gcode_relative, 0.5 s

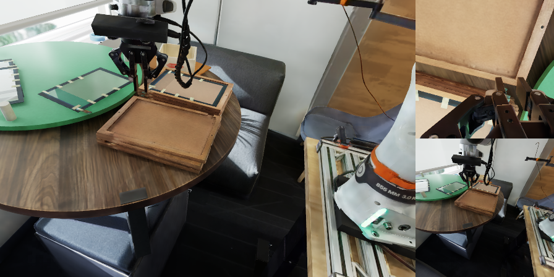R 619 27 84, -1 2 -100, 93 38 -1, 22. Camera 295 485 391, 21 -74 -65, -93 -36 12

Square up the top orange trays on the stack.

G91 G1 X-54.5 Y77.2 Z-0.4 A0.0 B-0.3 C40.1 S22.2
